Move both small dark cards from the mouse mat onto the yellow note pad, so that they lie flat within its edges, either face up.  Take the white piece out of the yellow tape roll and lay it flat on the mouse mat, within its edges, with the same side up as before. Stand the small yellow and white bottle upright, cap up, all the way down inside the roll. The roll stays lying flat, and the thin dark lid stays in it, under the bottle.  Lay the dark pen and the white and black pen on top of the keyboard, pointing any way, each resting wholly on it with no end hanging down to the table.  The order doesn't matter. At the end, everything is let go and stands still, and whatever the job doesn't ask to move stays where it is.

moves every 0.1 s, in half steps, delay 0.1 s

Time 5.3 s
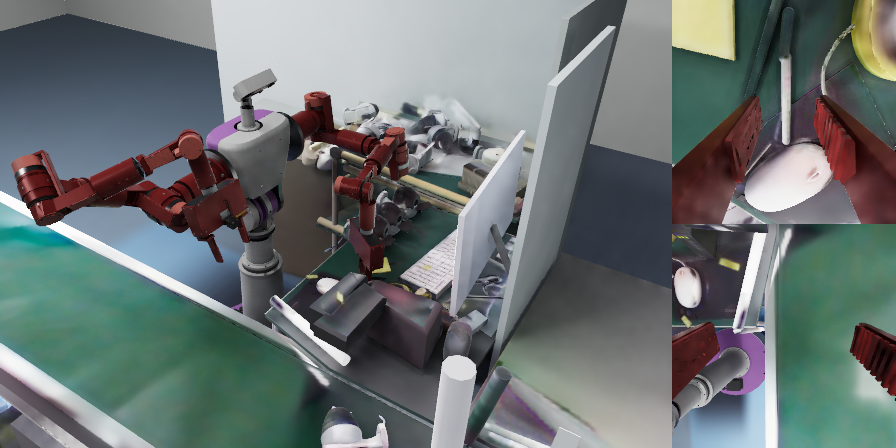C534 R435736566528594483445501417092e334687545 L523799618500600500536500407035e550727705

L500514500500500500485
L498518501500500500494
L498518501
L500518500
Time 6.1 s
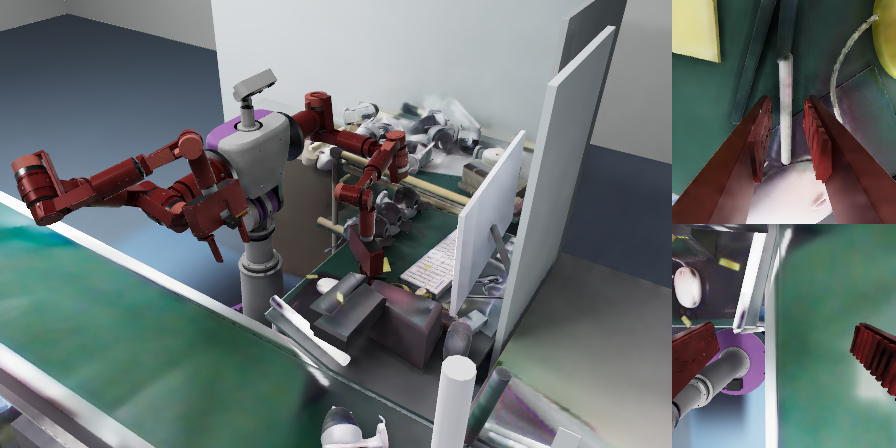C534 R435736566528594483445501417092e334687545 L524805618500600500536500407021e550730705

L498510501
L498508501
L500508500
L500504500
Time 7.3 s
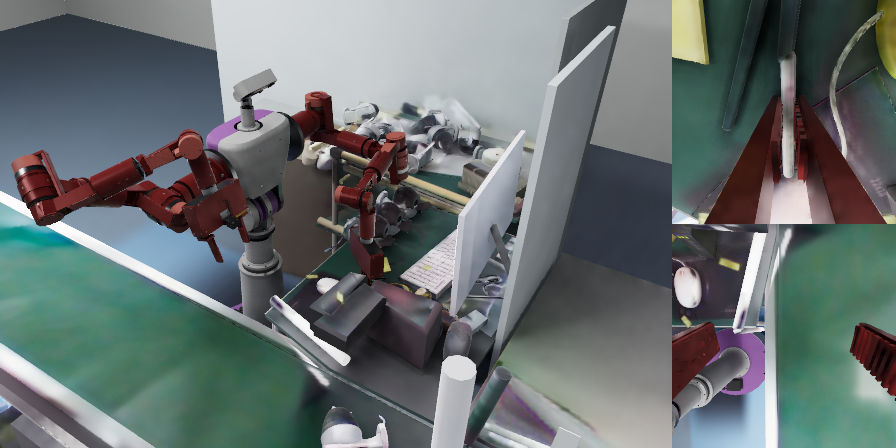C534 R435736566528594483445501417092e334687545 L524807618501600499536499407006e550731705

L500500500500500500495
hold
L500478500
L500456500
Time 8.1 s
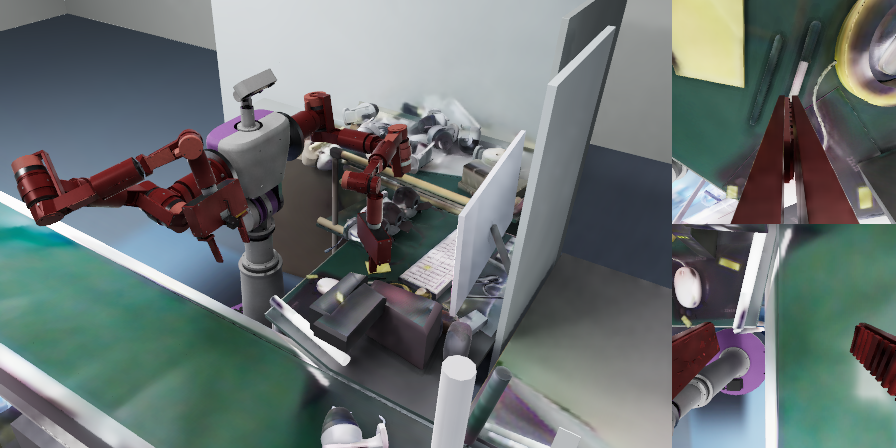C534 R435736566528594483445501417092e334687545 L532794621501600500533500406000e553725708

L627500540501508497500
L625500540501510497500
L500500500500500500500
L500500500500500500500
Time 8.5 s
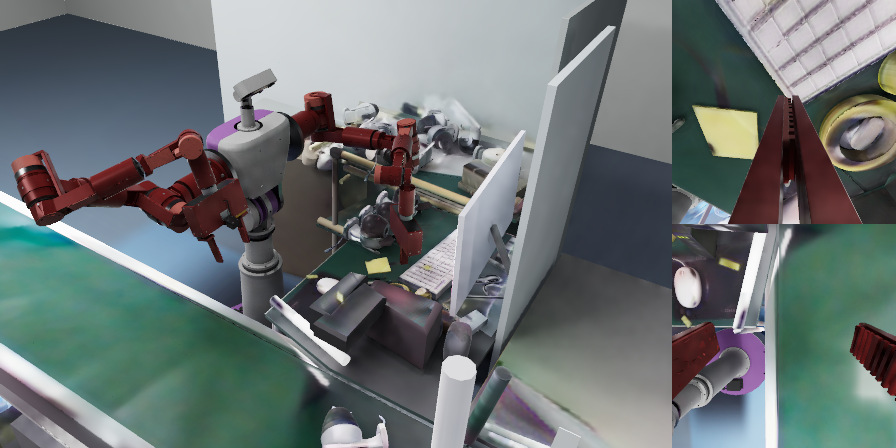C534 R435736566528594483445501417092e334687545 L553792627503600500528499404000e560725717

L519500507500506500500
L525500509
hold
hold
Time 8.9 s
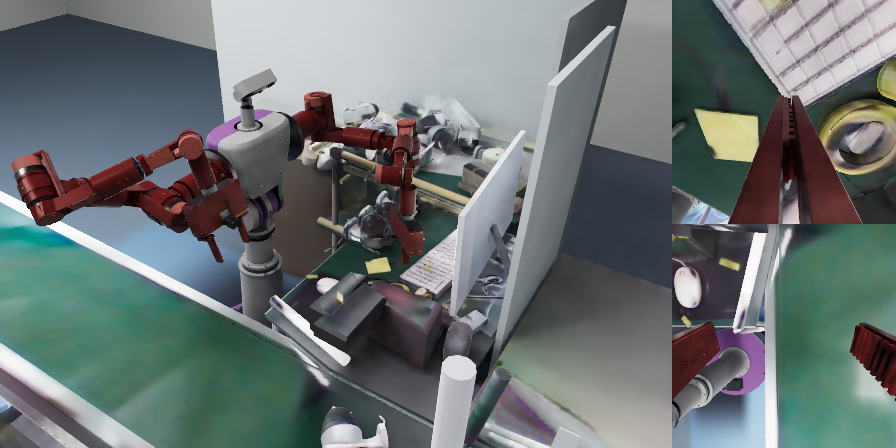C534 R435736566528594483445501417092e334687545 L555792628503600500527499404000e560725717

hold
L486500493500504500534
L472502487500508500534
L438504476501516502518
L413506467499522503500
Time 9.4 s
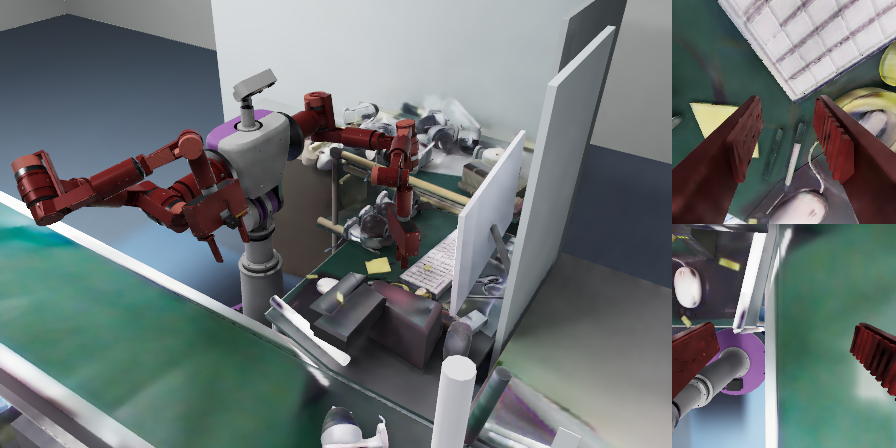C534 R435736566528594483445501417092e334687545 L550793626503600500523500403034e558725715

L404514463501526504500
L406520464501526504500
L438526476501514502500
L472530490
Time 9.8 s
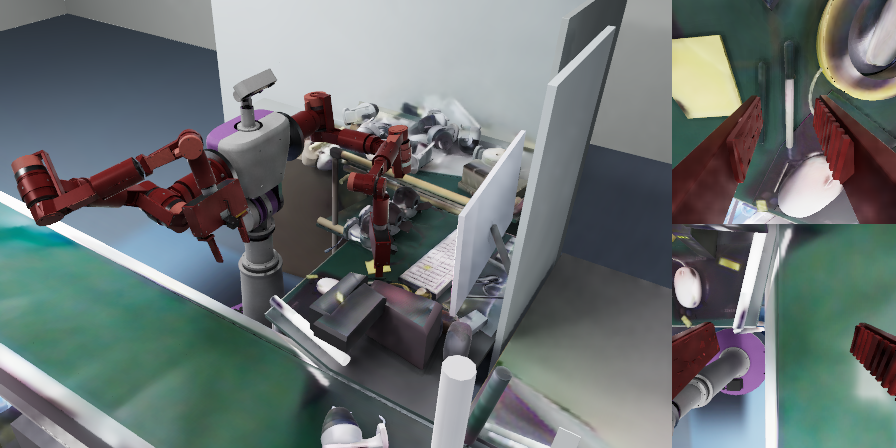C534 R435736566528594483445501417092e334687545 L532796619500600500506500400034e552726707

L492518498
L497504499
hold
hold
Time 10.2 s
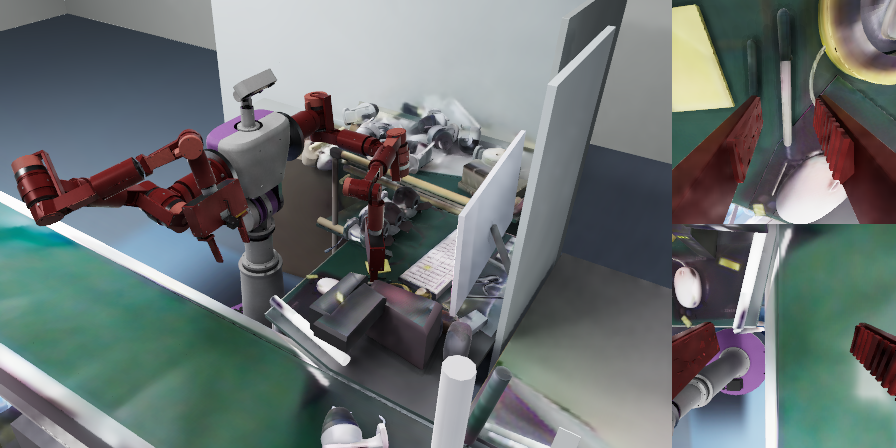C534 R435736566528594483445501417092e334687545 L530799618500600501505501400034e551728705

L500508500500500500485
L501514502500500500485
L501516502498498501494
L501518502
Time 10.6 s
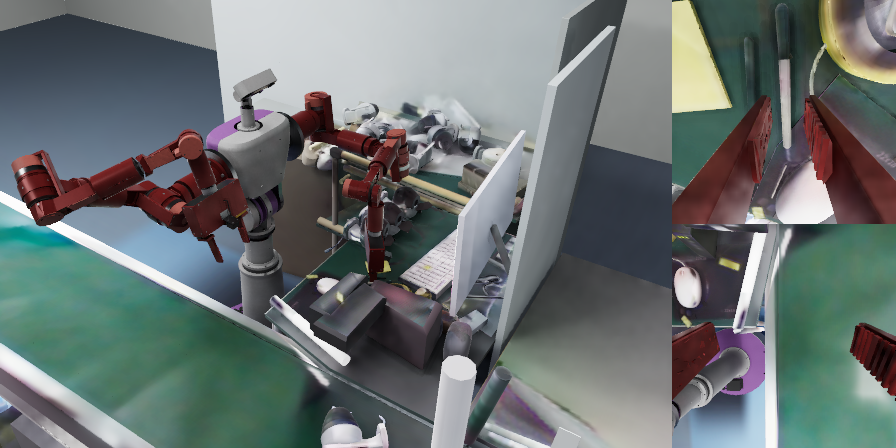C534 R435736566528594483445501417092e334687545 L529801618500600501505501400021e551729705

L502518503
L502518503502498499500
L501518502
L503518501
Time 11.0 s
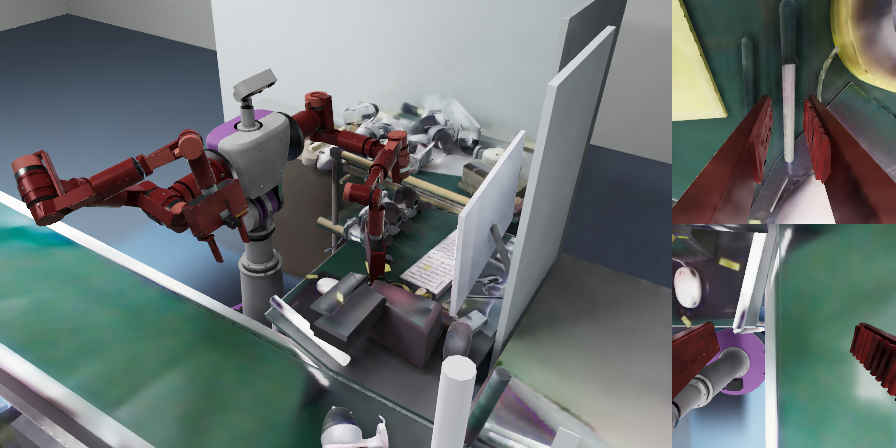C534 R435736566528594483445501417092e334687545 L530804619500600501507501400020e551731706

L501514502
L500510500
L500508500
L500508500
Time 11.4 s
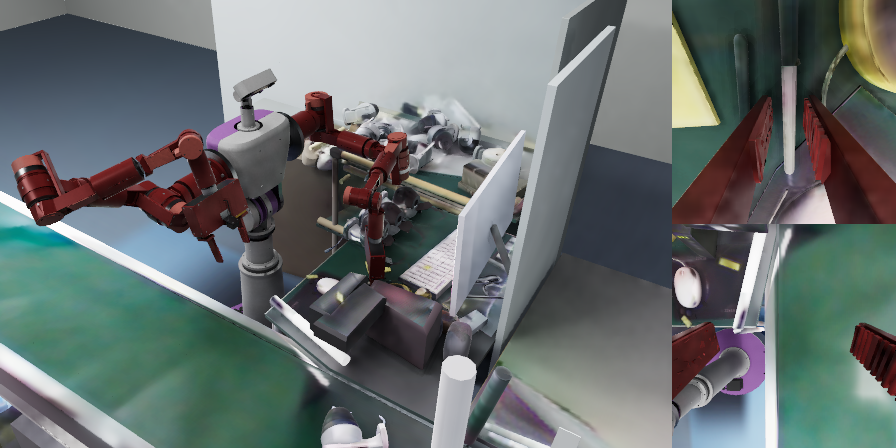C534 R435736566528594483445501417092e334687545 L530807619500600501507501400020e551732706

L500504500
hold
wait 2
L500500500500498500480
L500496500500498500480
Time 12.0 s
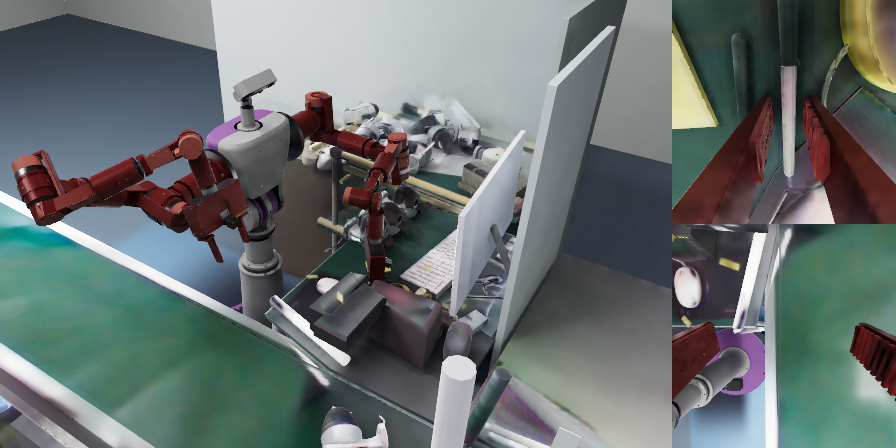C534 R435736566528594483445501417092e334687545 L530807619500600501507501400013e551732706

L500498500500500500494
L500500500500500500494
L500500500500500500494
hold
L500478500
L500456500
L524432508
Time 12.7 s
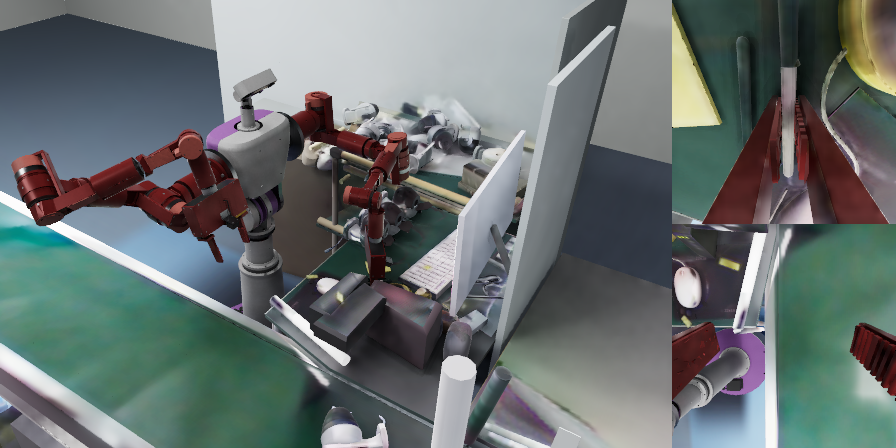C534 R435736566528594483445501417092e334687545 L530805619500600501508501400007e552731707

L549418516
L584450526498502497494
L610484535
L619498541501500497494
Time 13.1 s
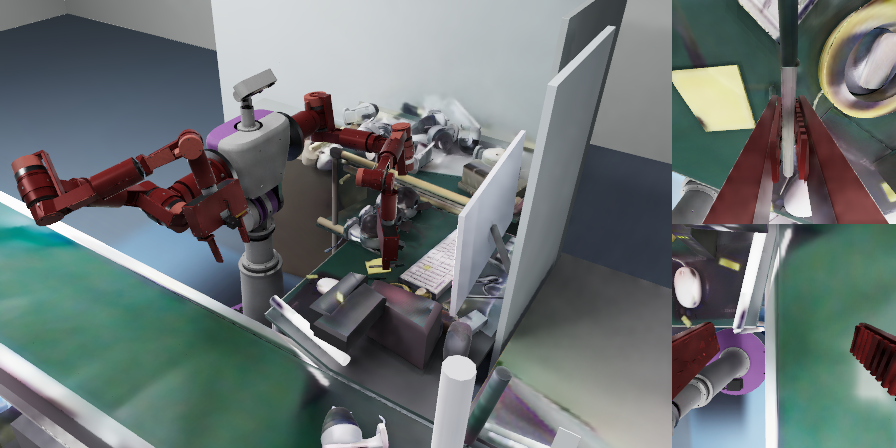C534 R435736566528594483445501417092e334687545 L539793622501600500506500400007e555725710

L618500540
L618500540501500497494
L619500541499502496494
L608514536
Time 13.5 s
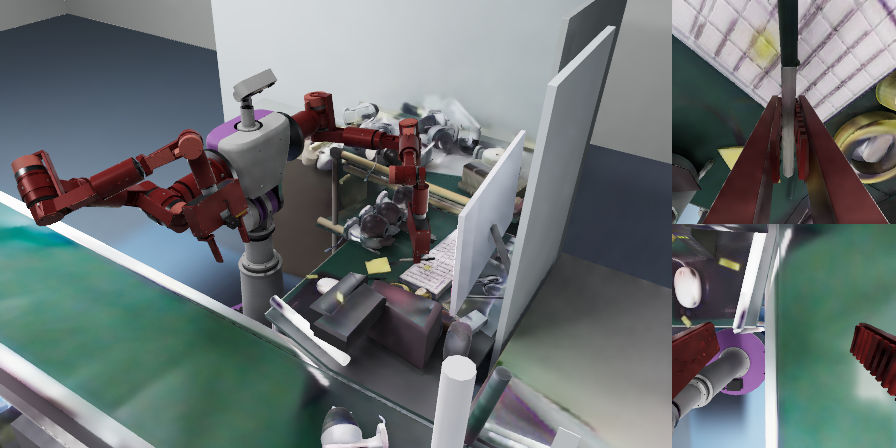C534 R435736566528594483445501417092e334687545 L567793631503600500505500400007e562726721

L596526532501500497494
L554540520
L519548507
L504536502
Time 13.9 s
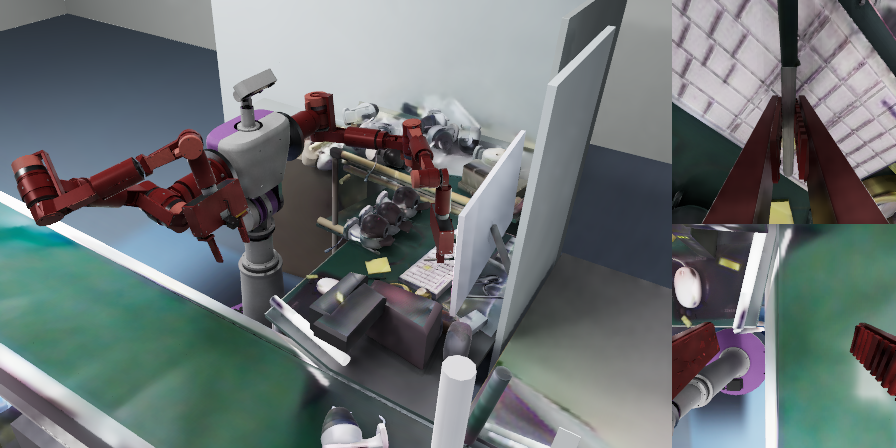C534 R435736566528594483445501417092e334687545 L583799637505600500505500400007e565729725

L500520500
L500508500
hold
hold
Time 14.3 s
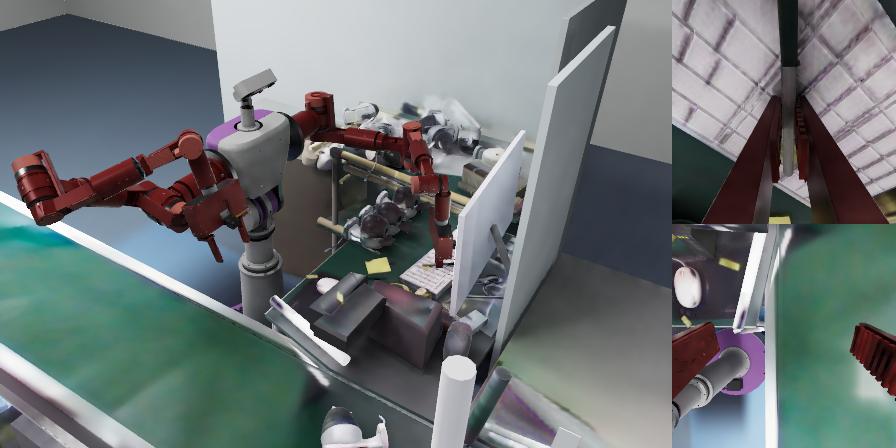C534 R435736566528594483445501417092e334687545 L583802637505600501504500400007e565731726

hold
L500500500500500500528
L500500500500500500528
L500486500500500500514
L500500500
L500500500
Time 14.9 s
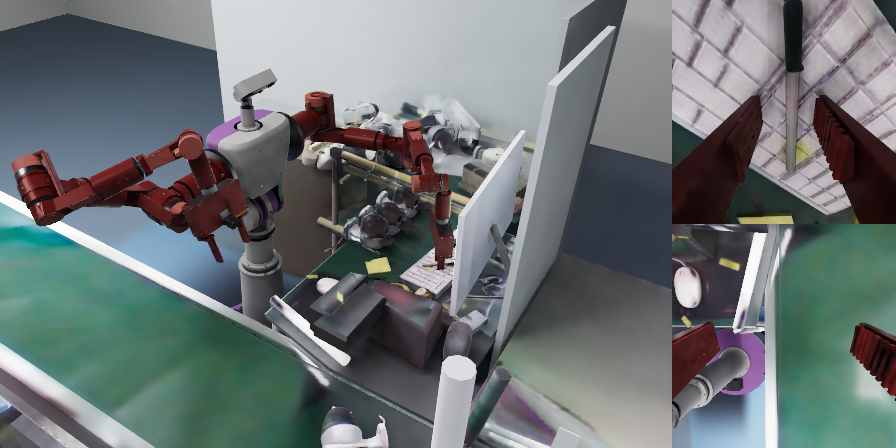C534 R435736566528594483445501417092e334687545 L583802637505600501504501400034e566731726

hold
hold
hold
hold
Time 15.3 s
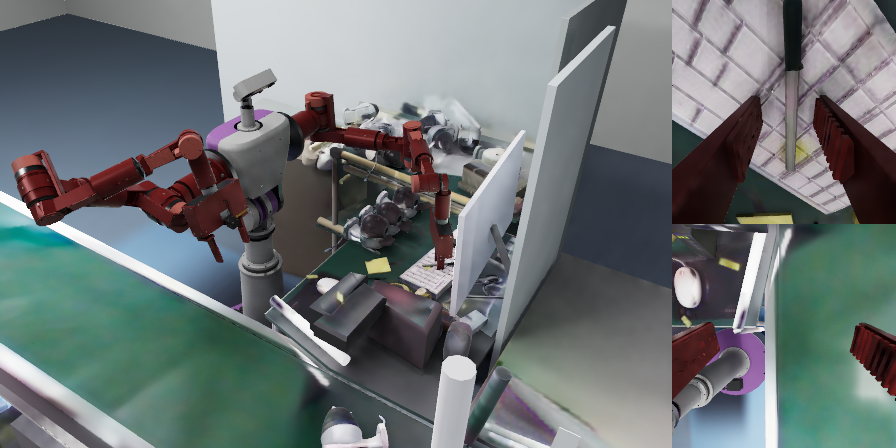C534 R435736566528594483445501417092e334687545 L583802637505600501504500400034e566730726

L500480500
L500462500
L455460489
L409466479499502503500
L380482474
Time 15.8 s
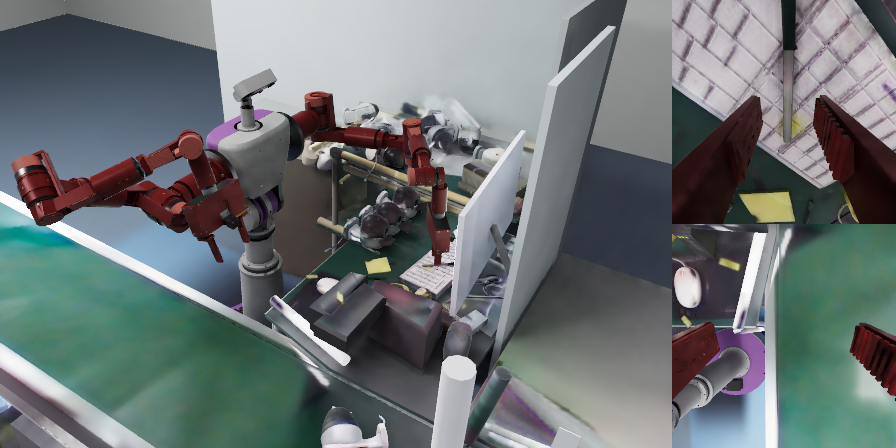C534 R435736566528594483445501417092e334687545 L581796637506600501505500400034e565728726

L371494473501502504500
L366500471
L366500471499504503500
L369506472
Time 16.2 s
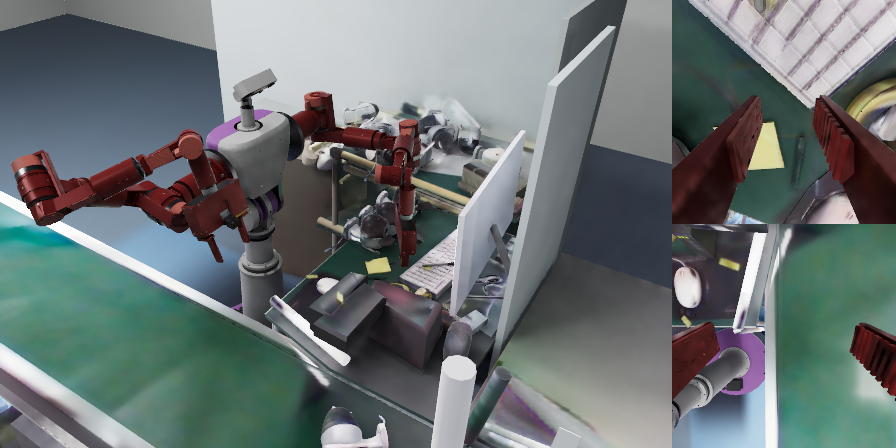C534 R435736566528594483445501417092e334687545 L551794630502600501504501400034e561726719

L375512475501502504500
L420526484
L464534493
L489522498
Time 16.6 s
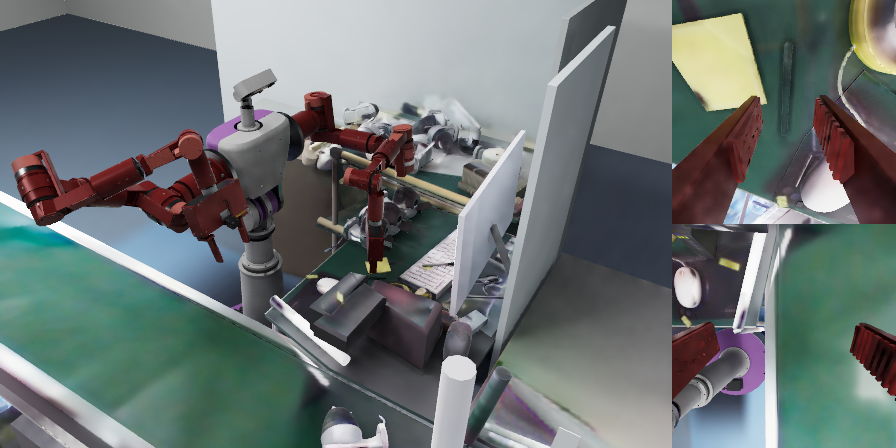C534 R435736566528594483445501417092e334687545 L529797626500600500502501400034e556727712

L497506499
hold
hold
L500506500500502500479
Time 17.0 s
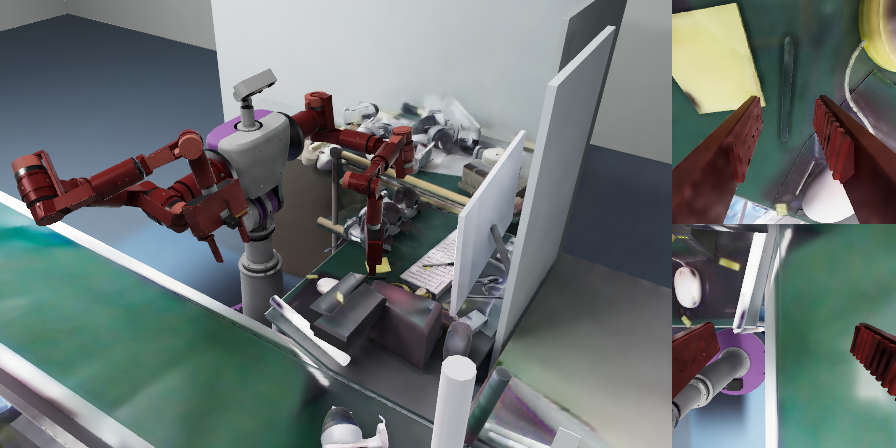C534 R435736566528594483445501417092e334687545 L529799626500600501502501400034e556729711

L500514500500504500479
L498518501500504500492
L498518501500504500500
L500518500
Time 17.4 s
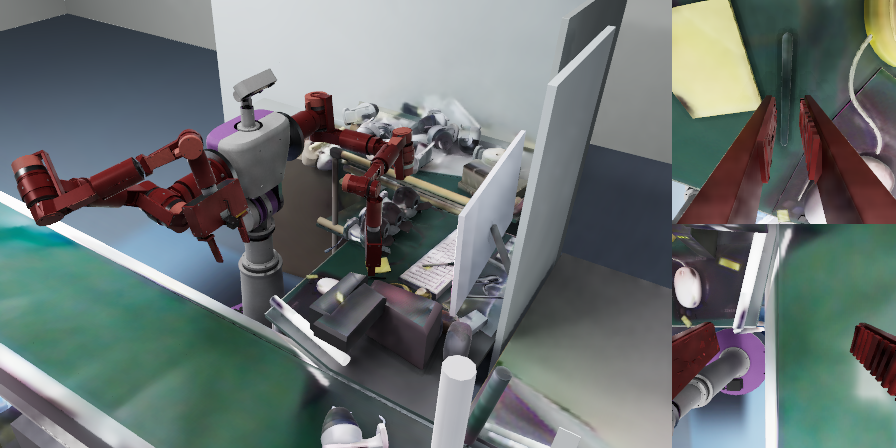C534 R435736566528594483445501417092e334687545 L529801626500600501500501400015e556730711

L500518500500504500500
L500518500500506500500
L500518500
L500514500
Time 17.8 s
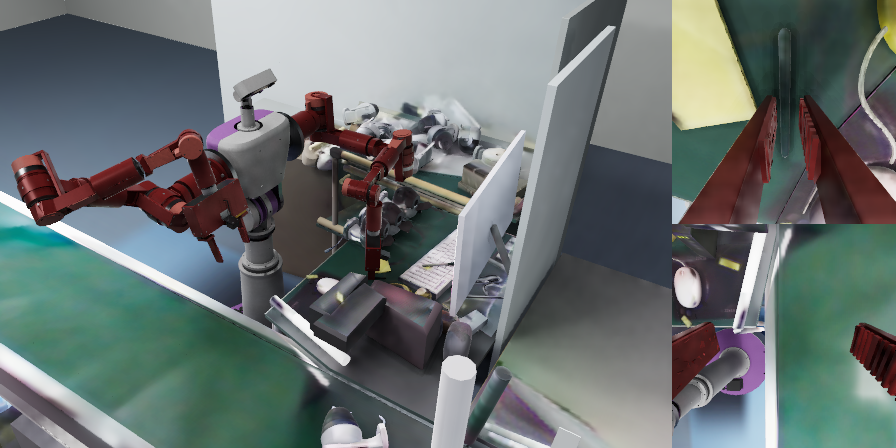C534 R435736566528594483445501417092e334687545 L529805625500600501497501400014e556732711

L498510501
L500508500
L500508500
L500504500
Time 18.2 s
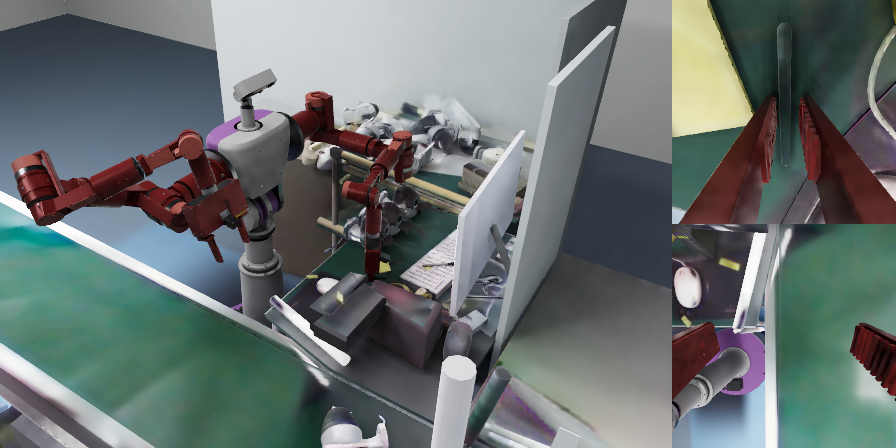C534 R435736566528594483445501417092e334687545 L528807625500600501496501400014e556733711

hold
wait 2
L500500500500502500486
L501498502500502500486
L499496503500500500495
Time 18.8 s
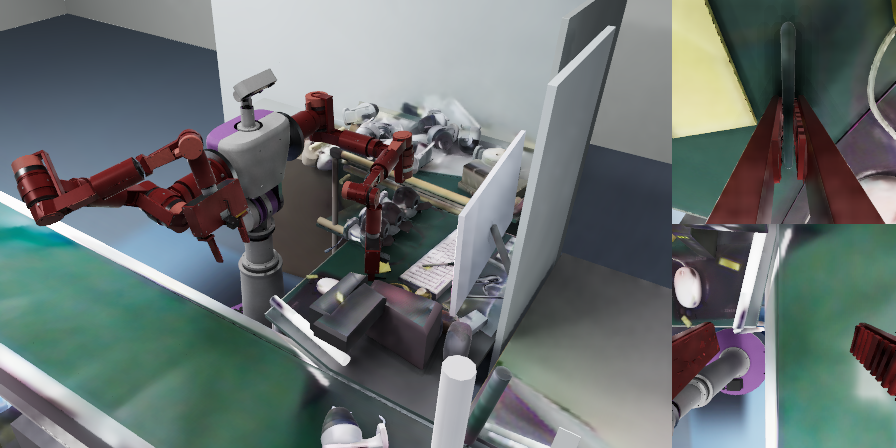C534 R435736566528594483445501417092e334687545 L529807625500600501496501400006e556733711

L500496500500500500495
L500498500500500500495
hold
L500478500
L500456500
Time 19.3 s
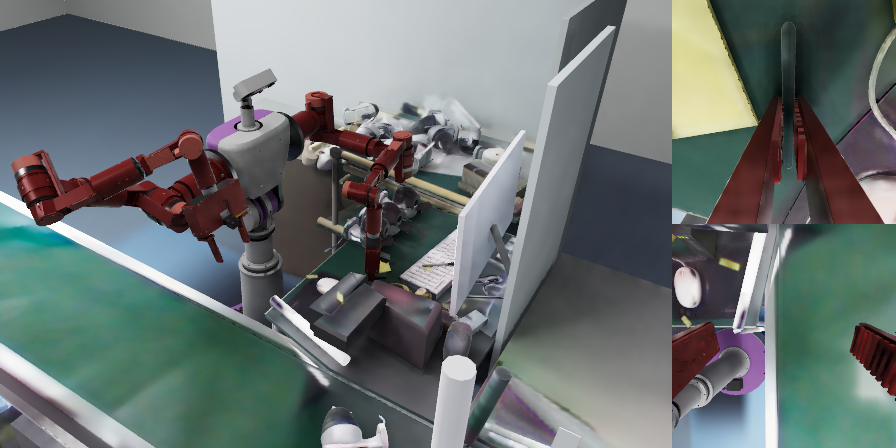C534 R435736566528594483445501417092e334687545 L529806626500600501496501400006e556732712

L526432500
L553420501499498498495
L590450502499494496495
L618484504499492496495
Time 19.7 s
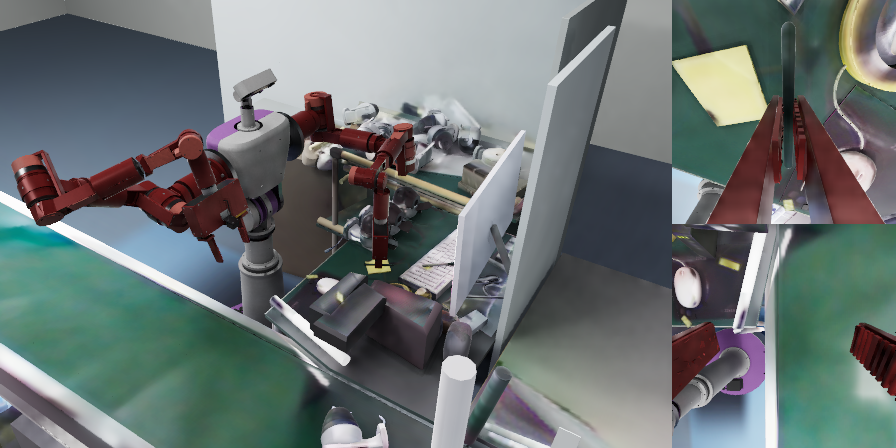C534 R435736566528594483445501417092e334687545 L536793626501600500497500400006e557726713

L628500504499492496495
L628500504499492496495
L619510505501492497495
L611518505501492497495
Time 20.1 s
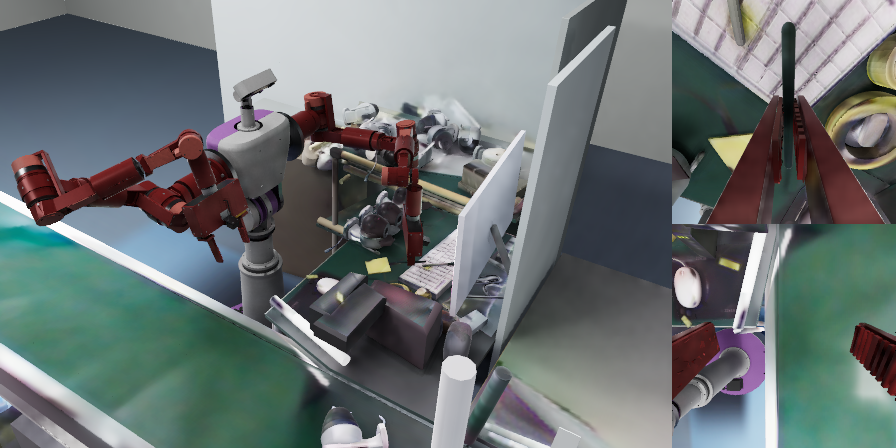C534 R435736566528594483445501417092e334687545 L562792627504600500502500400006e559726716

L567534503501494497495
L526546502
L506536501
L500522500
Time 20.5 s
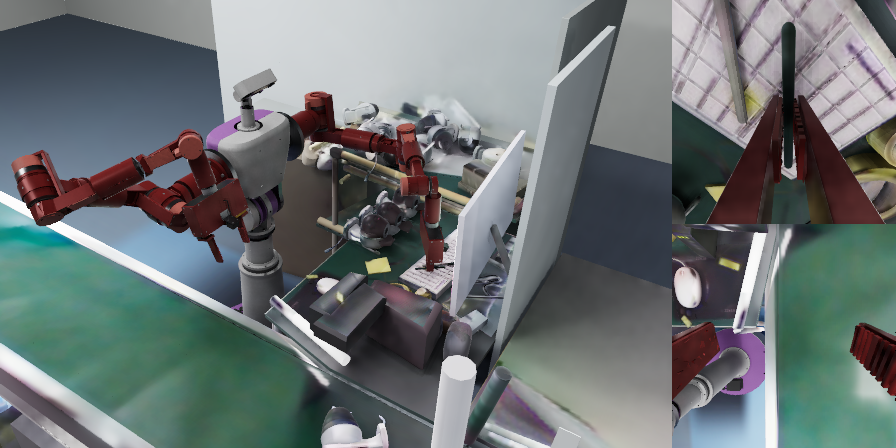C534 R435736566528594483445501417092e334687545 L574799627505600501505500400006e560729716

L500510500
hold
hold
hold
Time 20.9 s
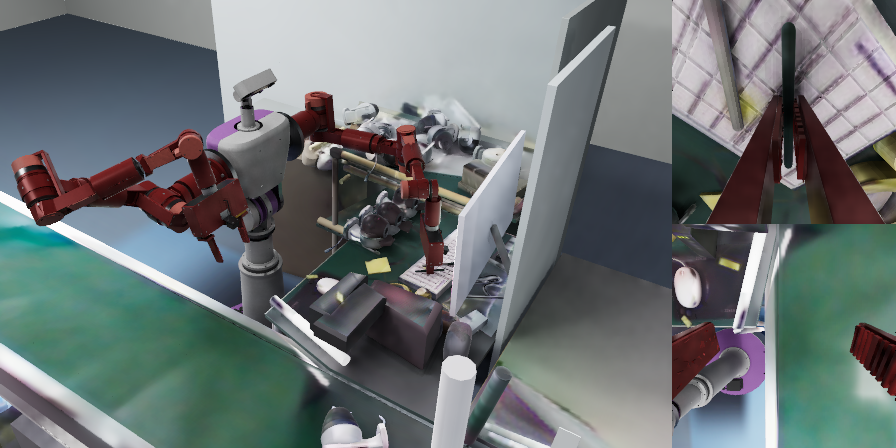C534 R435736566528594483445501417092e334687545 L575801627505600501505500400006e560730716

R509510511501500502478 L500500500500500500519
R520520523502500503478 L500500500500500500519
R544542548504500509491 L500480500500500500509
R561562567507500514500 L500462500
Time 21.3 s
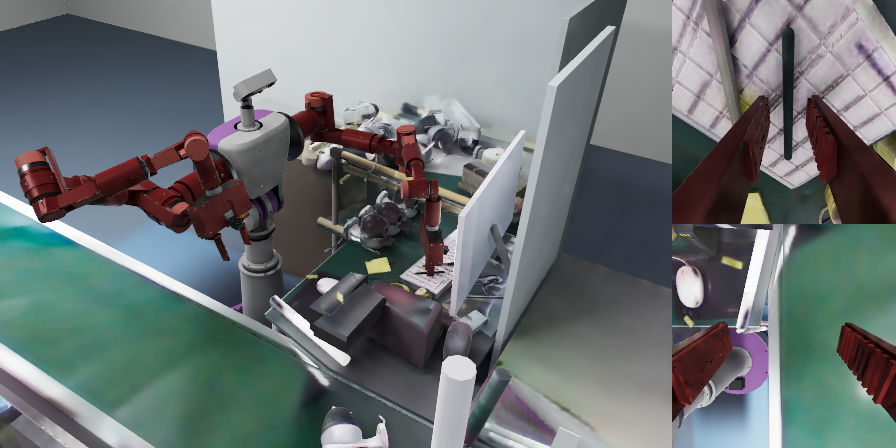C534 R439739569526595484444501417073e339683546 L575801627505600501505500400024e560729717

R568572577508498516500 L506426520
R573576581508498516500 L509398539
R574578583509498518500e651430529 L519398572
R574576583509498518500e659446534 L524412597
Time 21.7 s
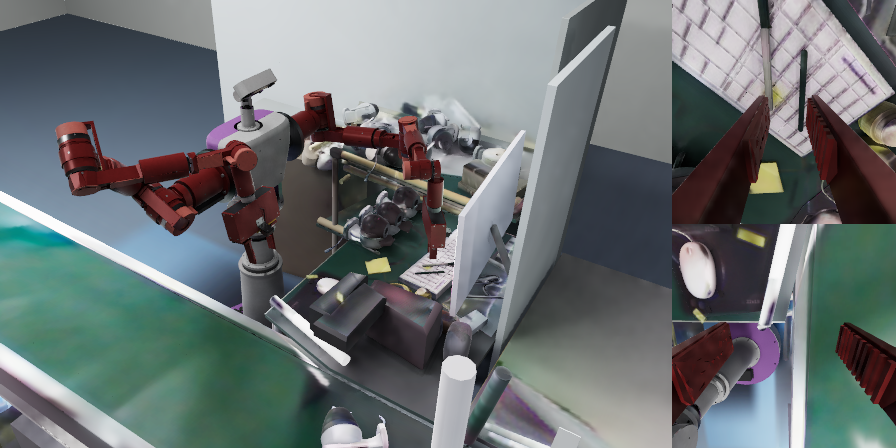C534 R453753586516598490445500417072e364668549 L576785633505600501505501400024e562722722

R571576582507500517500 L529416608
R571580582508498516500 L529416608
R567586580508498516500 L528420604
R562592579507500514500 L526422600
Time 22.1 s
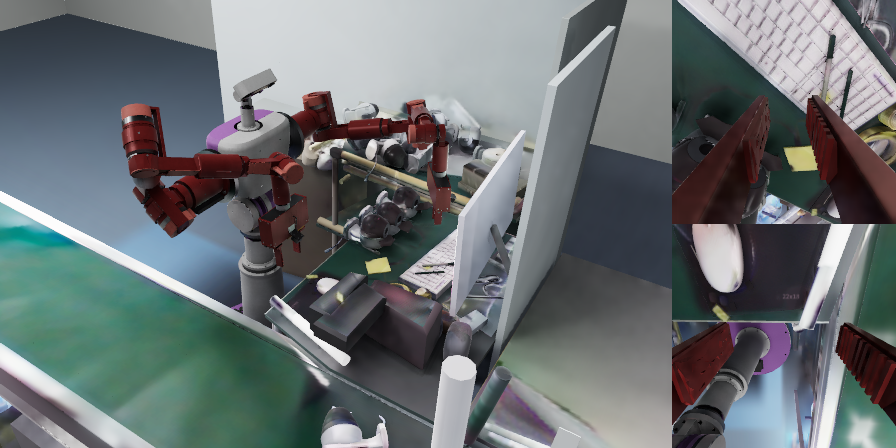C534 R469769602504600496445499417072e396661556 L581768655505600501505501400024e570716740

R553596573503498508500 L518442570
R545598564 L513462544
R529574543 L503484519
R515548526 L502498506
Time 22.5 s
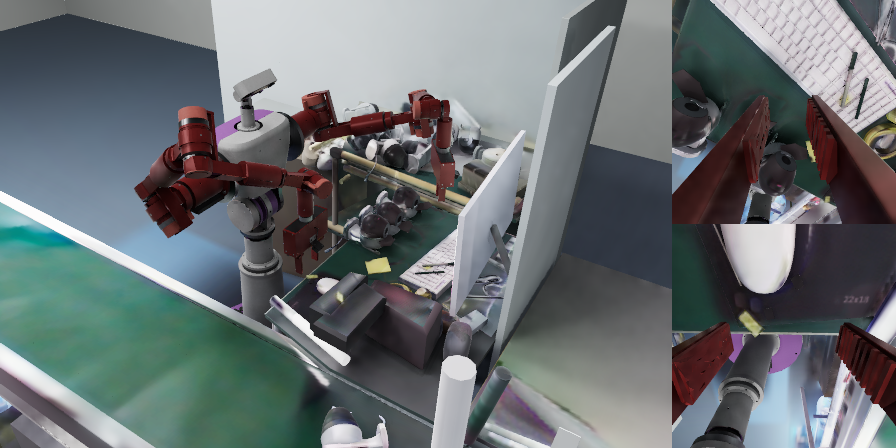C534 R480788617500600499446499416072e422666563 L584757668505600501505501400024e572712752

R506522513
R501506504
hold
hold
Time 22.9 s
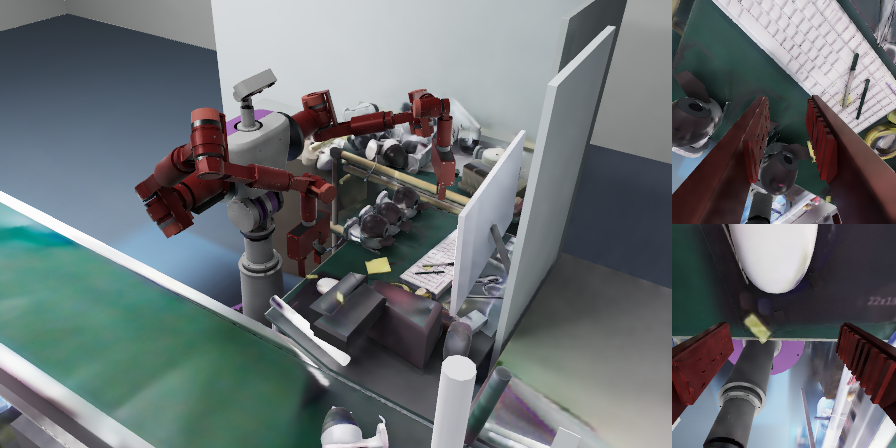C534 R481792619500600499446499416072e427668565 L585757669505600501505501400024e573712752

R501510502500488500460
R501518504500474500460
R501522504500468500473
R499522503500466500487
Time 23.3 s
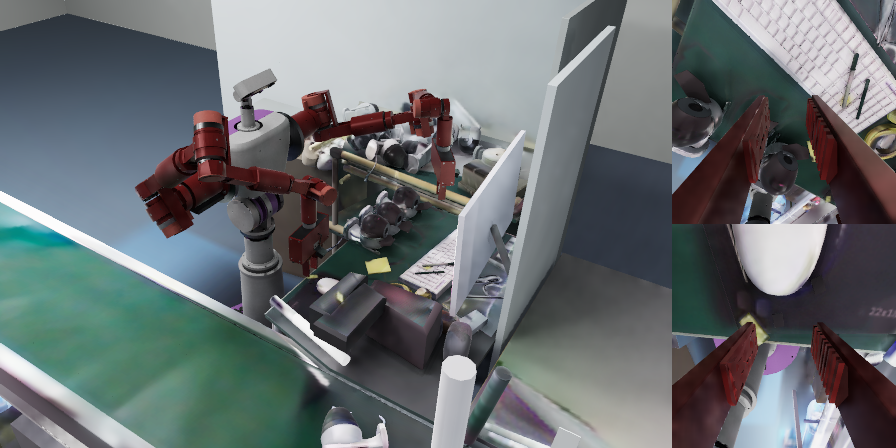C534 R481795619500600498456498410033e429670564 L585757669505600501505501400024e573712752

R499528506501474502494
R499536506501484502500
R499538503500492500500
R498538501
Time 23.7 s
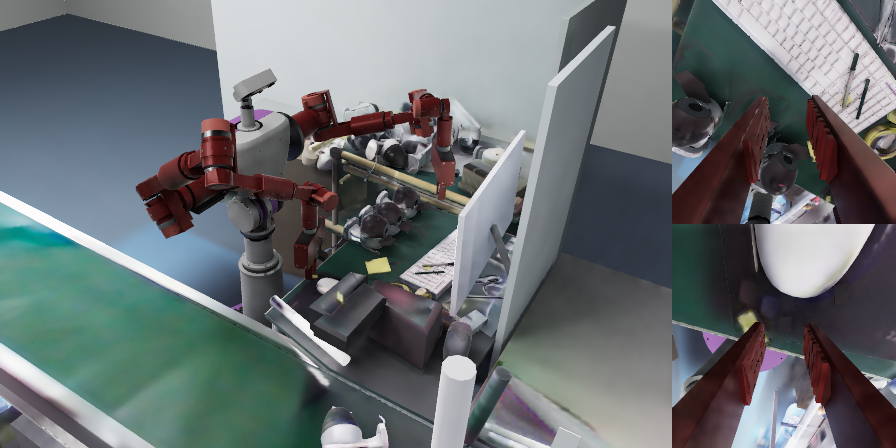C534 R481800620500600499472499404026e433674563 L585757669505600501505501400024e573712752

R499522498
R500506500
hold
hold
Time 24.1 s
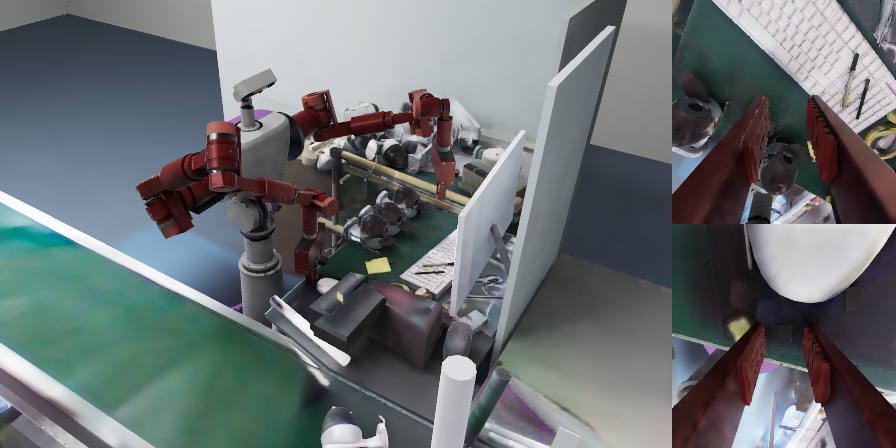C534 R481804620500600499473499404025e435676564 L585757669505600501505501400024e573712752

R498506501
R498512501
R500514500
R500510500
R500508500
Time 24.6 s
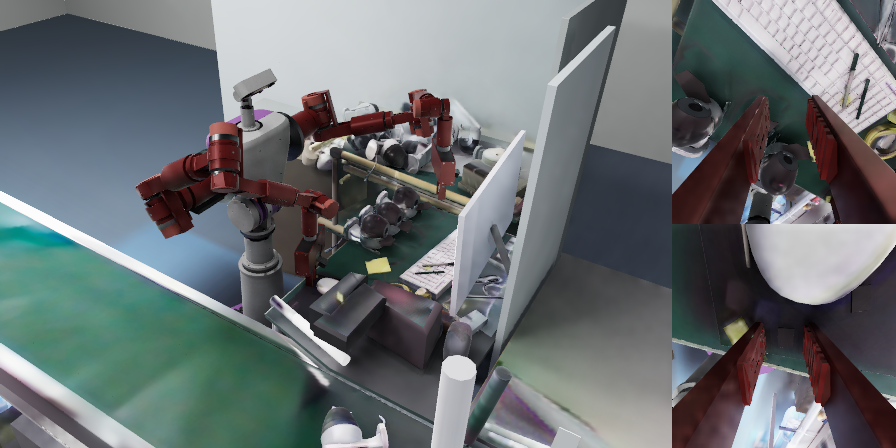C534 R481806621500600499473499404025e436676564 L585757669505600501505500400024e573712752

R500508500
R500500500
R500500500
R500500500
hold
R500498500
hold
R500498500500500500476
R500496500500500500476
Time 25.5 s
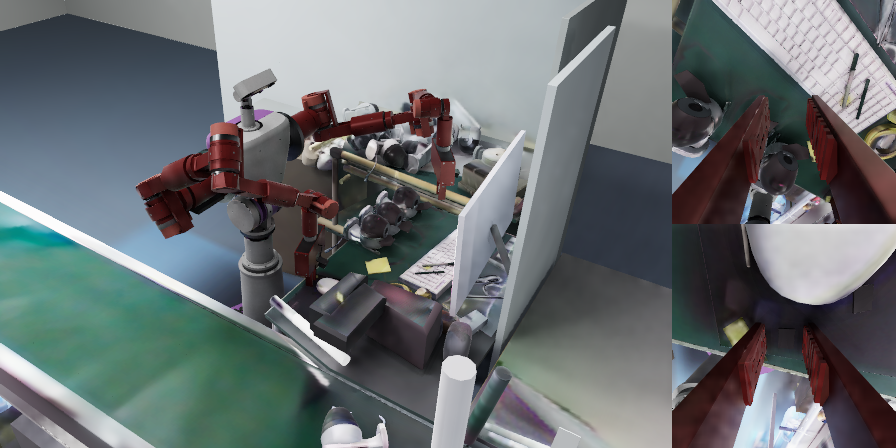C534 R482806621500600499473499404017e436676564 L585757669505600501505500400024e573712752

R499496498500500500491
R500498500500500500492
R500500500500500500492
hold
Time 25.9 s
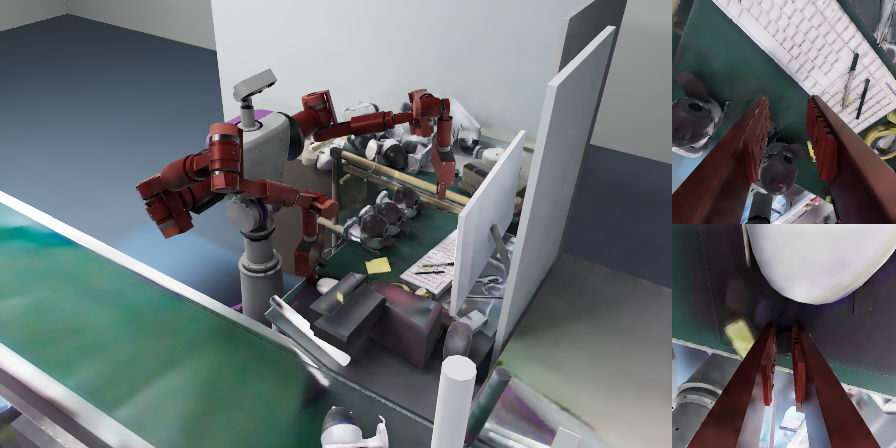C534 R481806621500600499473499404009e435676564 L585757669505600501505500400024e573712752

hold
R500474500
R500446500
R534436511500512500492
R568438522500526500492
R599466533499536498492
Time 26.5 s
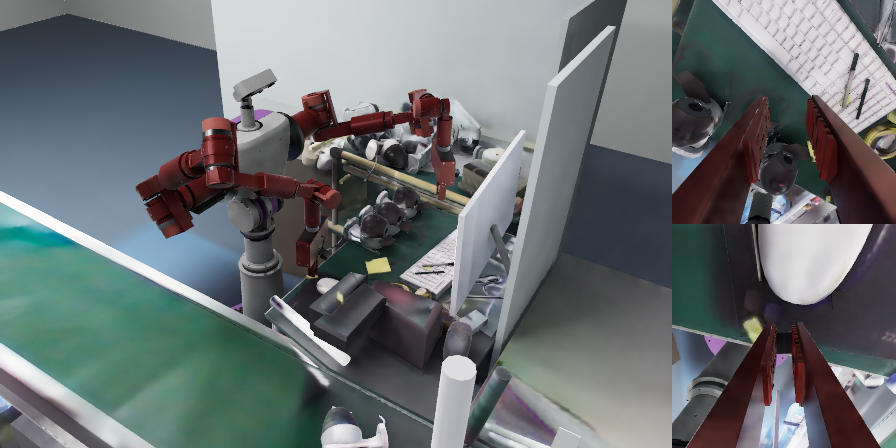C534 R485796621499600499467498406009e434674566 L585757669505600501505501400024e573712752

R614492537500542500492
R619502541500544500492
R617502542500546500492
R617504542500544500492
